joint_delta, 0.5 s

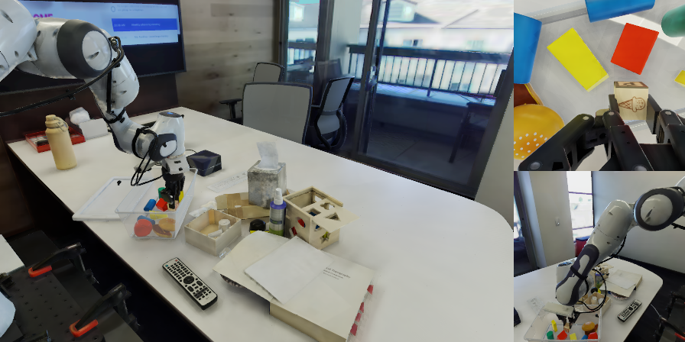R joints 22 61 2 -90 10 152 78, 610 277 42, -2 12 -99, 91 41 3, 29. Camera 41 -599 649, 69 58 -43, 64 -77 -1

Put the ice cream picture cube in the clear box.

R519515481518486506512471
